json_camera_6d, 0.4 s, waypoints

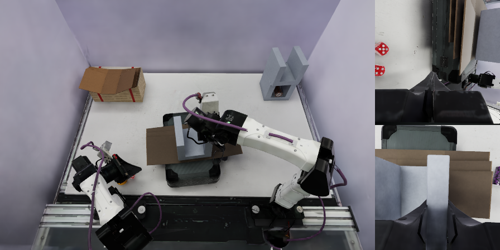R 70 21 844, -7 -21 97, 99 -12 4, 26. L -198 172 906, 60 -30 74, 55 -52 -65, 0. Camera 949, -2 -54 -84
{"right": {"position": [0.070, 0.021, 0.844], "rotation": [-0.110, -0.969, -0.219, 0.992, -0.123, 0.044], "gripper": 0.026}, "left": {"position": [-0.198, 0.172, 0.906], "rotation": [-0.581, -0.801, 0.143, 0.553, -0.517, -0.653], "gripper": 0.000}}

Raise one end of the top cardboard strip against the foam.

{"right": {"position": [0.074, 0.033, 0.852], "rotation": [-0.095, -0.971, -0.220, 0.993, -0.108, 0.049], "gripper": 0.014}, "left": {"position": [-0.162, 0.161, 0.911], "rotation": [-0.598, -0.791, 0.131, 0.556, -0.527, -0.643], "gripper": 0.000}}
